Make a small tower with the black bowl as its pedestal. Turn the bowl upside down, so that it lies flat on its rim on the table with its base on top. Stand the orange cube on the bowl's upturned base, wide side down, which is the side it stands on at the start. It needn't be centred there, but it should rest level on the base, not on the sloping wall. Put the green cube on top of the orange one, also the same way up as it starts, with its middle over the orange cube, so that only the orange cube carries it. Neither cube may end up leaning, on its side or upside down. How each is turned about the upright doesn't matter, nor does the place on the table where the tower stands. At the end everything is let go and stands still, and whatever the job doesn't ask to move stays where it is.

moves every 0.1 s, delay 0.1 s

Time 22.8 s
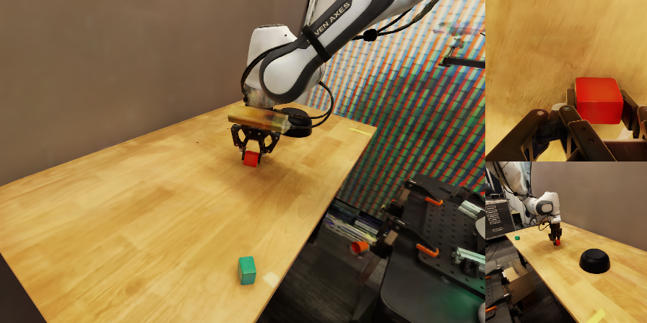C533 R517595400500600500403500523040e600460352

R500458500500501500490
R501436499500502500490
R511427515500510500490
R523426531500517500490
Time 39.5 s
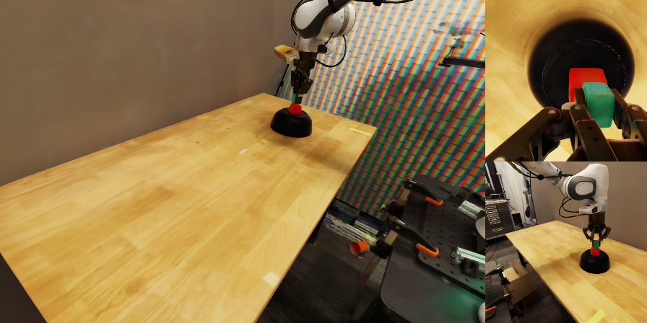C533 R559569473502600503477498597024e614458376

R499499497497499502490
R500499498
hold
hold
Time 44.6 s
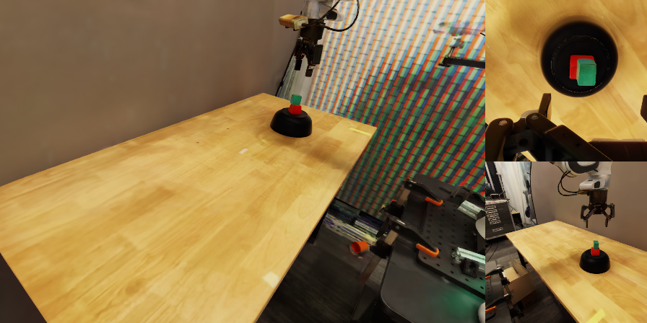C533 R559546473500600500476500597082e620452373

done
